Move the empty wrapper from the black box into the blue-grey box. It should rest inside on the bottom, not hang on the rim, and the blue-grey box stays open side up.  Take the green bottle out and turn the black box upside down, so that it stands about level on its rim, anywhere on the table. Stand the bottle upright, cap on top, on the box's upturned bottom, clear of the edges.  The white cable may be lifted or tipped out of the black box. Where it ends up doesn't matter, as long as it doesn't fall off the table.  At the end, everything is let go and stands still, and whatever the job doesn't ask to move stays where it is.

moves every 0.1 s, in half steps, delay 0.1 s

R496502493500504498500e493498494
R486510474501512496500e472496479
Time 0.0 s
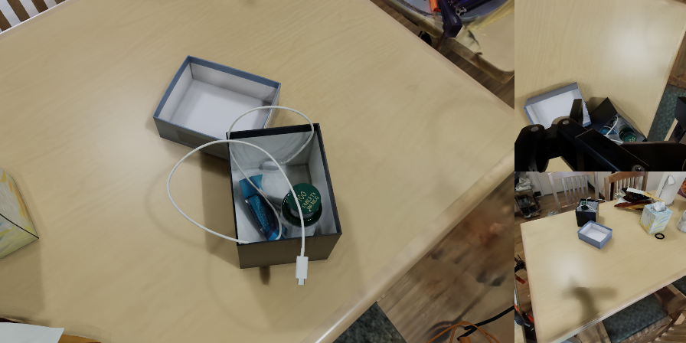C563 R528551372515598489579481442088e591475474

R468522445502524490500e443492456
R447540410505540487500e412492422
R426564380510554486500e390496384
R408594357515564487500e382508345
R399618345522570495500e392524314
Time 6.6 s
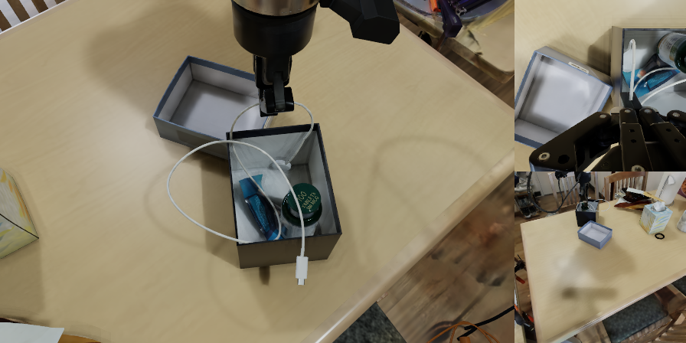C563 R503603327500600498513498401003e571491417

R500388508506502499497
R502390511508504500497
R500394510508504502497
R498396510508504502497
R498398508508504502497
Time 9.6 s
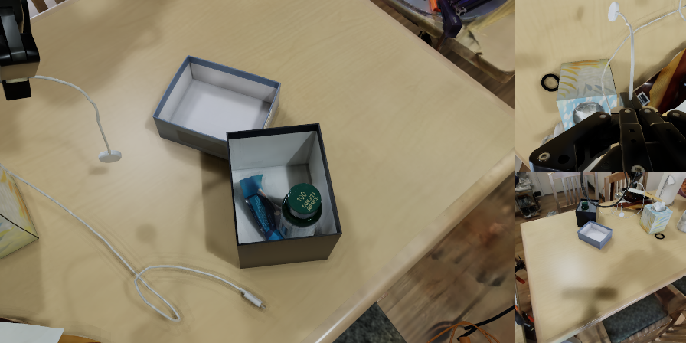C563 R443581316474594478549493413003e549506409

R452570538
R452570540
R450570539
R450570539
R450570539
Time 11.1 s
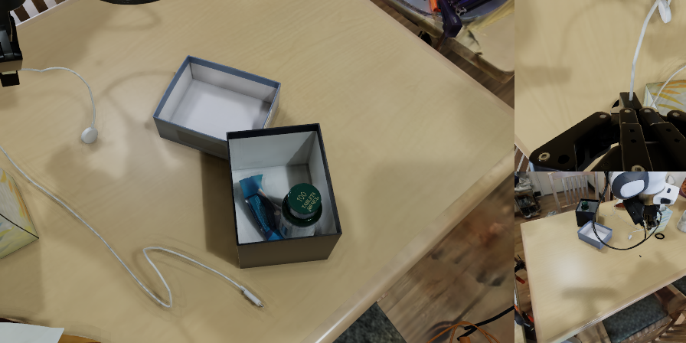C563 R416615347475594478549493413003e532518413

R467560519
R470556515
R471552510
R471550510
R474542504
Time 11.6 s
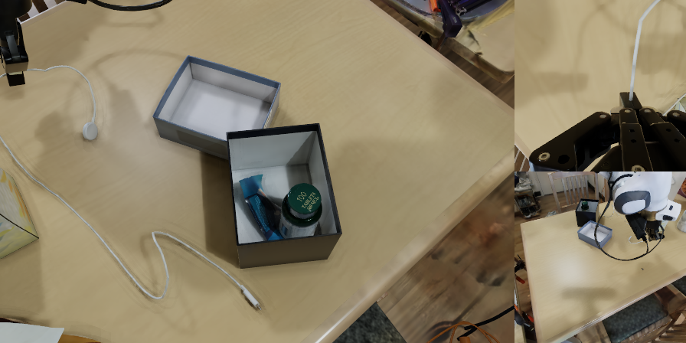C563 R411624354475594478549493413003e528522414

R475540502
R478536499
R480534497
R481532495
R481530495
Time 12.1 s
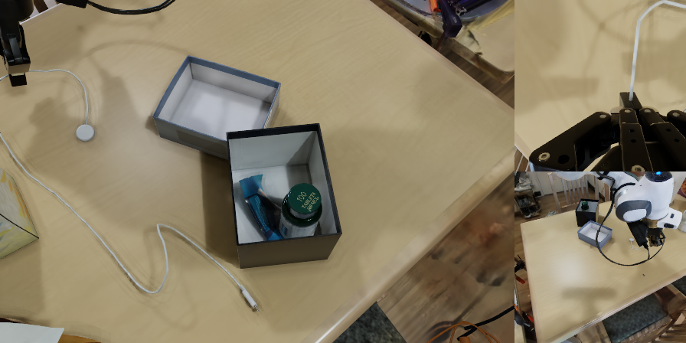C563 R408630358475594478549493413003e525525415

R481530495
R482530496
R482528496
R485524492498498501525
R488520489498498501525
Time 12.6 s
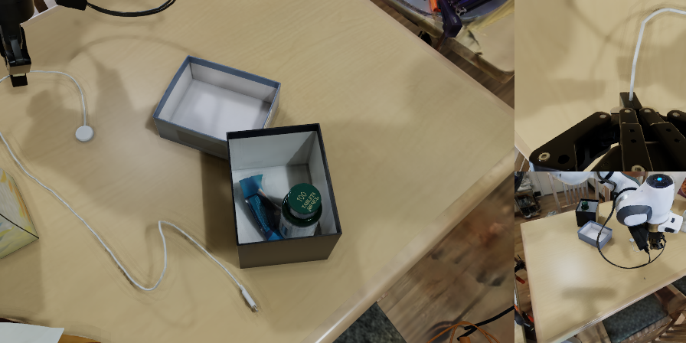C563 R407632360475594478549493413003e524526416

R489516487498498501524
R491516486498496501516
R491516486500496502507
R491516486
R491514488
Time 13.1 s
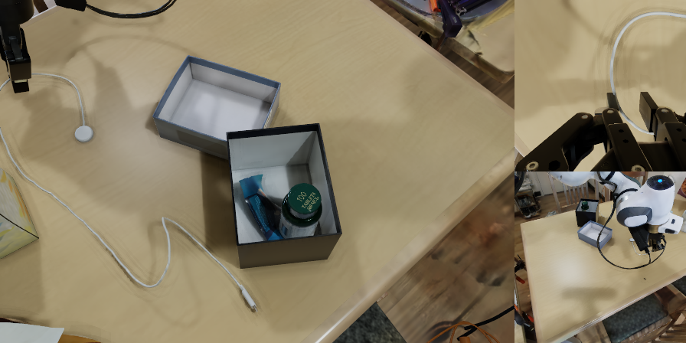C563 R406633359475594478550493414028e523527416

R494512492
R495506497
hold
R498496501
R500494502
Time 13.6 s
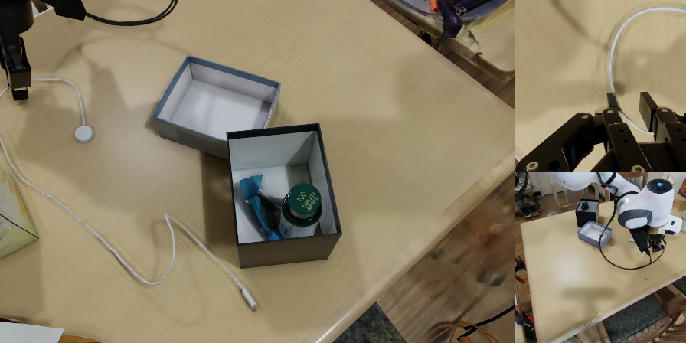C563 R406635358475594477551493414028e522530415

R501496502
R503498503
R505500503
R505500503
R505500503
R505500503
R505500503
R505500503
R505500503
R505500503
R506500501
R504498501
R504498501
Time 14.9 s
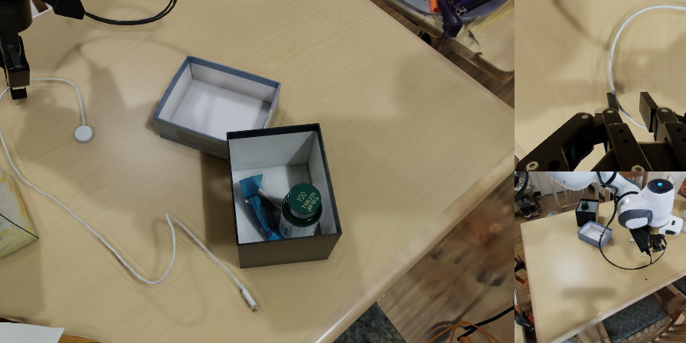C563 R405635358474594477551493414028e522530416

R504496501
R504496501
R502496500
R509470506498500500508
R518444512498500500508
R524420520498500500515
R529404523500500498509
R540402522500500498516
R551406520501500496508
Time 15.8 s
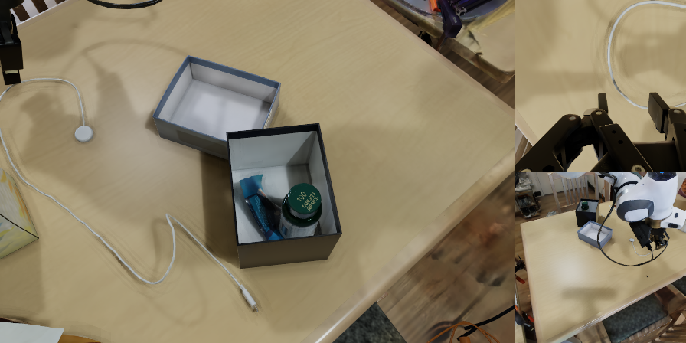C563 R406624360473594477550493414045e526522417

R565418511503502495513
R575428503506502493506
R585444489506506491507
R591456478508508492500
R594470469508510492500
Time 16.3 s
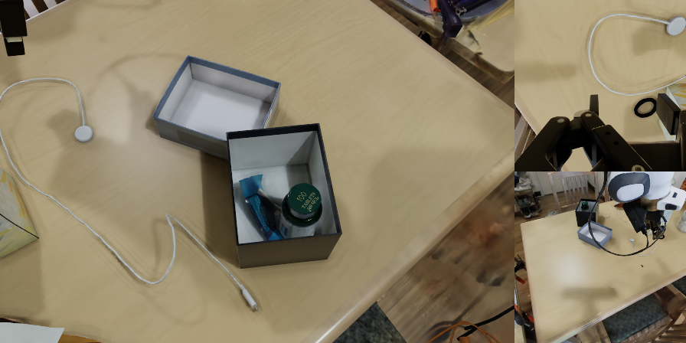C563 R416610359475594477549492413060e535509418

R591480464508510492500
R589488461508512492500
R585490461508512492500
R581490462510512492500
R579490459510512492500
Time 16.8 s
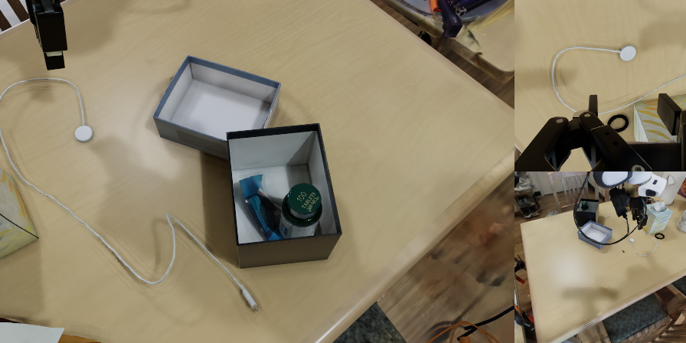C563 R434607350479596480544491411060e544502416

R578488459510512492500
R576488458510512494500
R576486458510512494500
R576486456510512494500
R576486456508514494500
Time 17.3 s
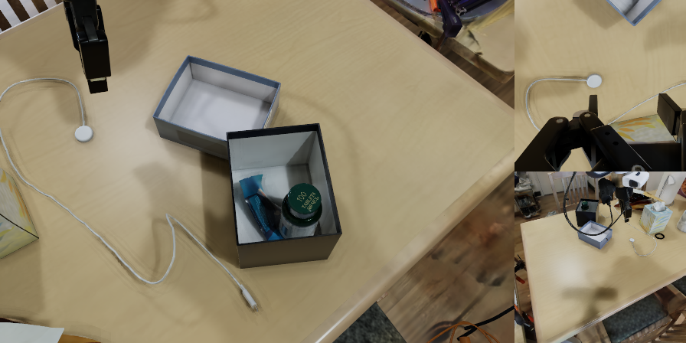C563 R450606341484597485538492408060e552500414

R574486456508514494500
R572486455509512496500
R572486457509512496500
R572486455509512496500
R571486453509512496500
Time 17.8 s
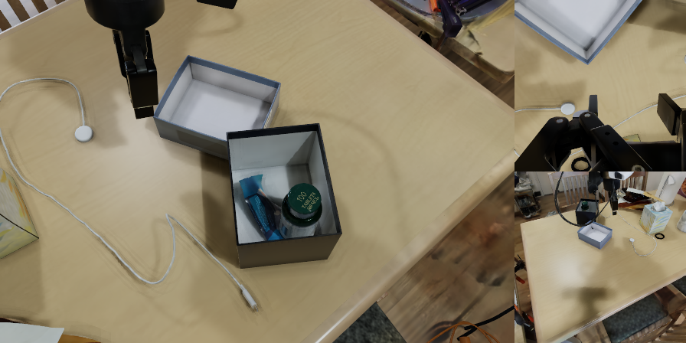C563 R464605332488599488532492406060e558498412

R569486453509512496500
R567484452509514496500
R565482450509514496500
R564482447511514498500
R562482445511512498500
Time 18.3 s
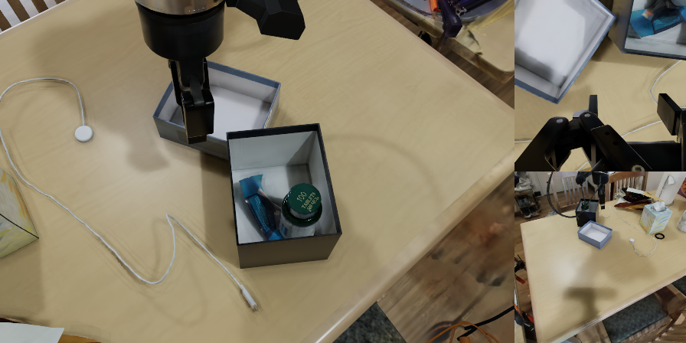C563 R481604324493599491526493404060e563498410

R561482442511512498500
R559484440511512498500
R557488440510512500500
R532494452508510502500
R528500453507510504500
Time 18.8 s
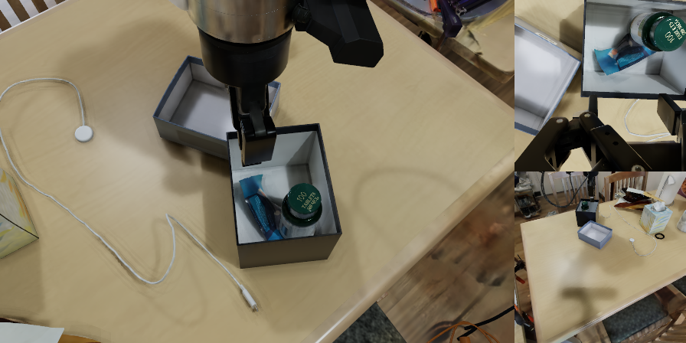C563 R498601314499600495519495402060e568498409

R523502456509510504500
R523502456510508502500
R514502460507506504500
R509502463507506504500
R506504466507506504500
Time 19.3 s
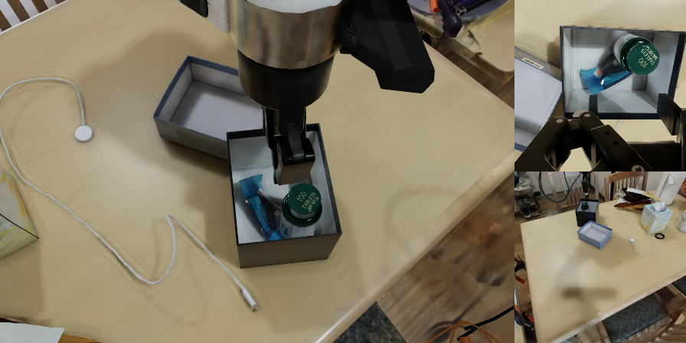C563 R506600309501600497516497401060e570499407

R505504468507506504500
R503504468505506505500
R503504468505506505500
R503504470505506505500
R503502470505506503500
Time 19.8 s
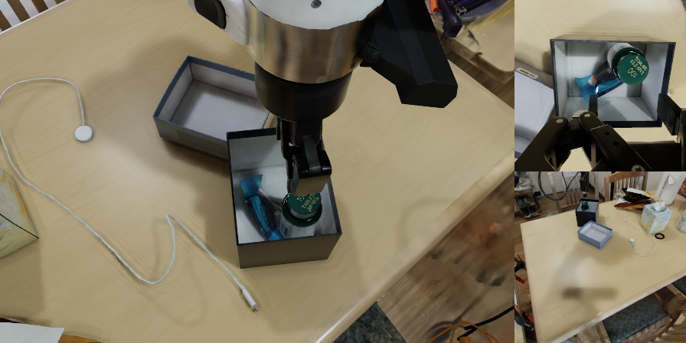C563 R509600307502600498514497401060e571500406

R503502470505506503500
R496504472505504503500
R491506475505504505500
R489506479505504505500
R488506481505504505500
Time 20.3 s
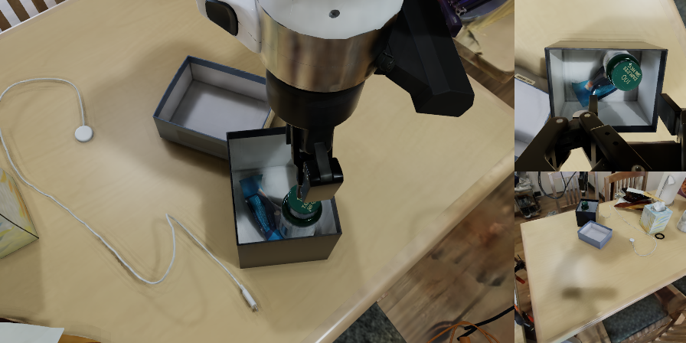C563 R511600306502600498514498401060e571501405

R488506481503504505500
R488504481503504505500
R488502481503502505500
R488498483
R489494485
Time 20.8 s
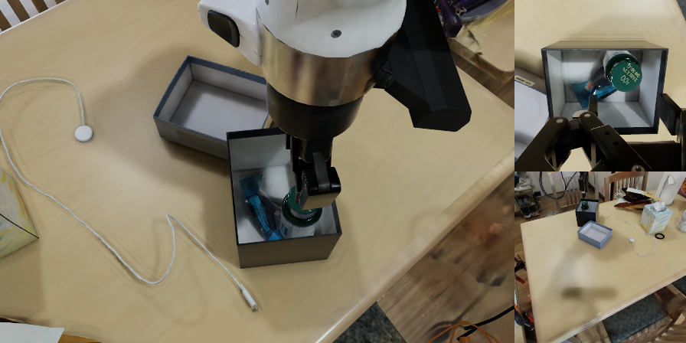C563 R511601305502600500512500401060e571502404

R492492490
R497492497
R500494500
R503496503
R505498503
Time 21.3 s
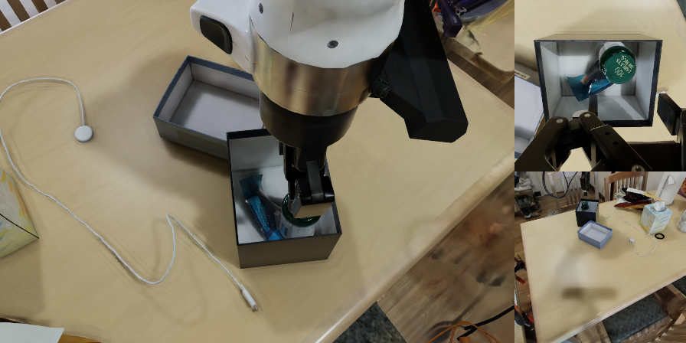C563 R509601303500600500512500401060e570504402

R505500503
R503500505
R503500505
R503498505
R503498505
R503498505
R503498505
R513520505
R523542506
R528558503
R526562496
R516550492495500503500
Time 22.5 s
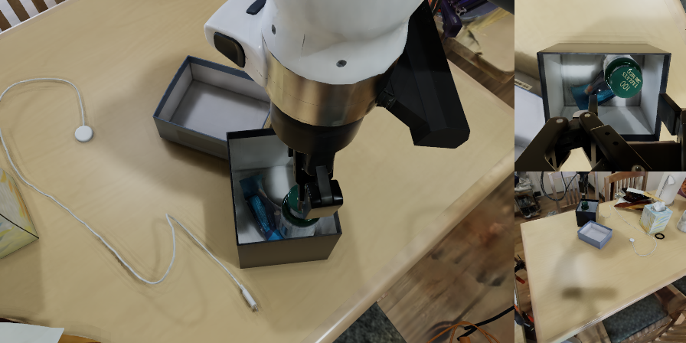C563 R512604304502600502512502401060e570504402

R505546489495502505500
R497542485495502505500
R493540484493502504500
R493534484493502503500
R494532482493502503500
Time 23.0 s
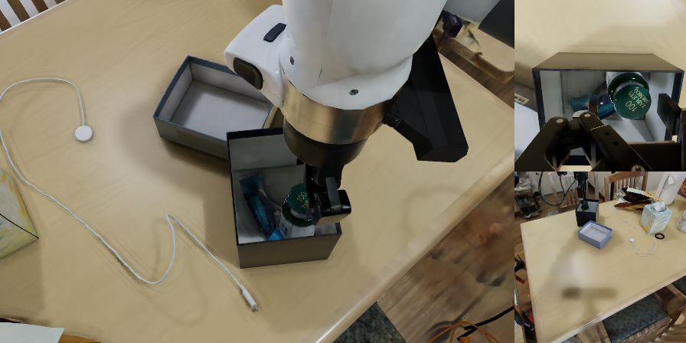C563 R515612305501600503513503401060e572505401

R494528482493502503500
R492530480493502503500
R492532480493502503500
R492532480493502503500
R492528480493502503500
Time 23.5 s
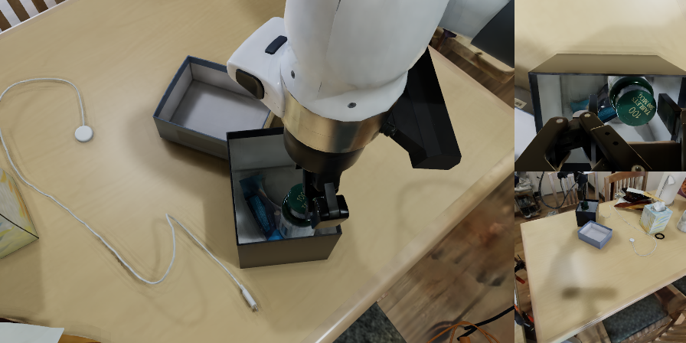C563 R515615306501600503513503401060e572506400

R492522480492504500500
R492516480492504500500
R494512480492504500500
R494512480492504500500
R492512480492504500460
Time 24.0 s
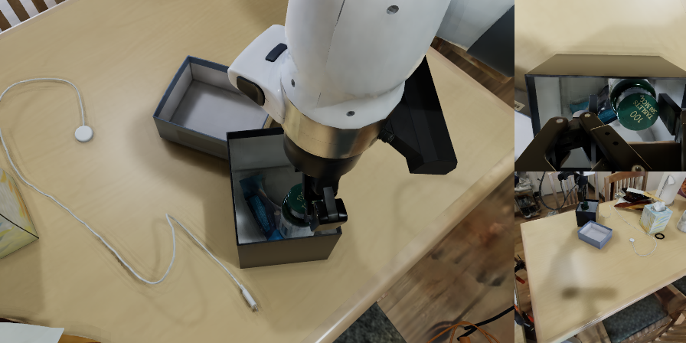C563 R515617305500600503513503401060e572507400

R493512484494502501460
R494510490496500501460
R495506495498500501460
R497500497500498500460
R499500498500498500461
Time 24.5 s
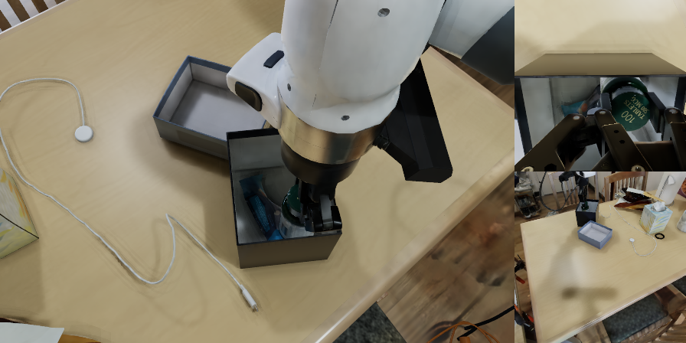C563 R515618303500600500512500401039e572508399

R499500498500498500461
R499500498500498500461
hold
hold
hold
hold
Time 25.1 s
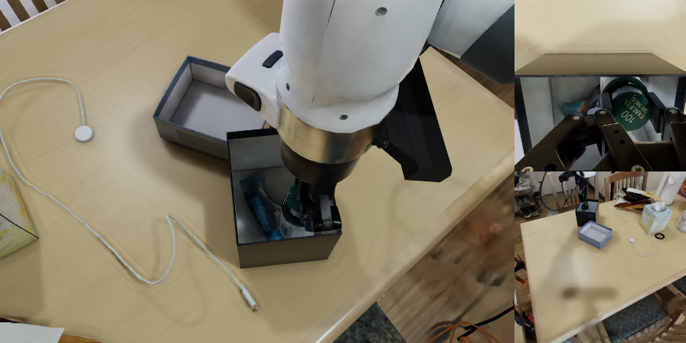C563 R514618303500600500512500401039e572508399

hold
hold
hold
hold
hold
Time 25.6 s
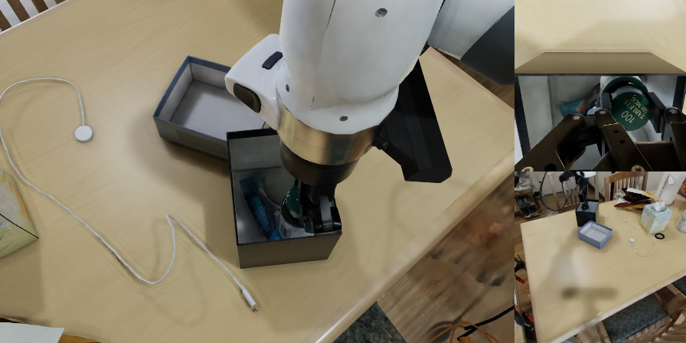C563 R514618303500600500512500401039e571508399

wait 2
R500472502
R498446501
R497418503
R500398508
R503384513
R506378518
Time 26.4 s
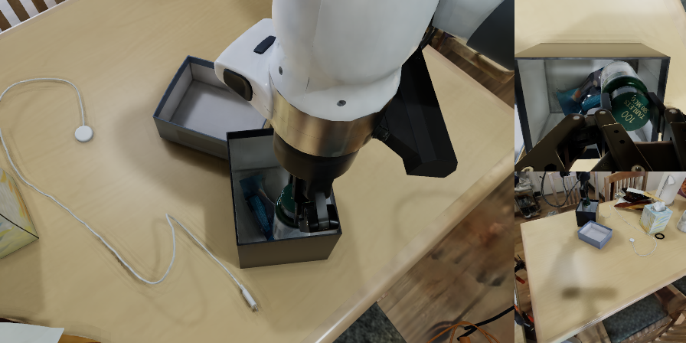C563 R512612301499600498512498401039e571507399

R505378522
R505380524506500501490
R504384526506502501490
R504386526508502502490
R526402537508504502490
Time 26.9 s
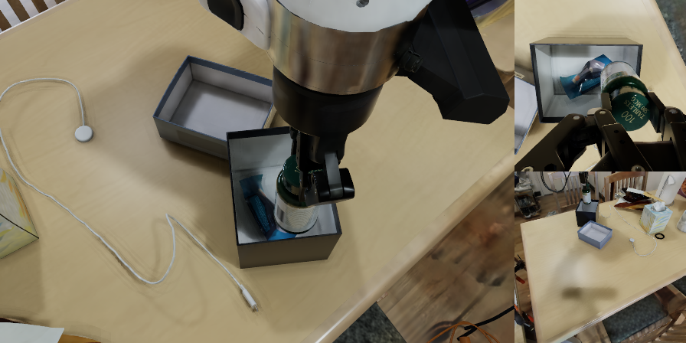C563 R512592300501600497514497401039e571502404

R547418546508504502490
R569446557508504502490
R586470570506504501490
R594488580506504499490
R595496584504504501490
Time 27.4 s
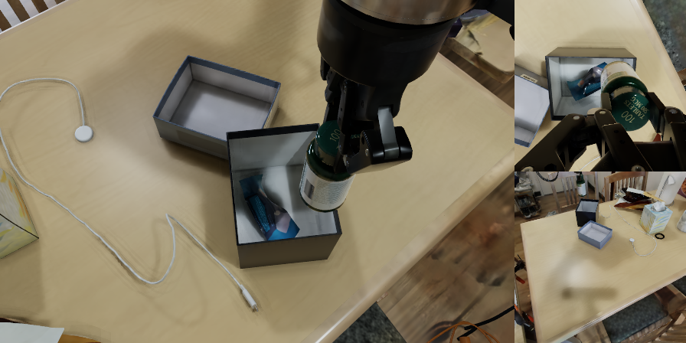C563 R520582302500600499514499401039e574496409

R593500584
R594502582
R592506581500508502490
R592512581500512502490
R588520578500516502490
